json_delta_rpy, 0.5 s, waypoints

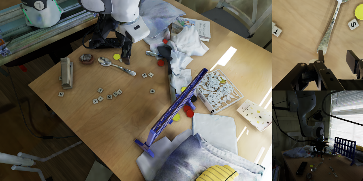R 457 179 87, 2 -1 -100, -75 66 -2, 42. Camera 844 -68 676, -37 28 -89, 58 81 2

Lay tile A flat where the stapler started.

{"arm": {"position": {"x": 134.4, "y": 23.4, "z": -9.5}, "rotation": {"roll": 0.2, "pitch": 1.3, "yaw": -6.3}}}
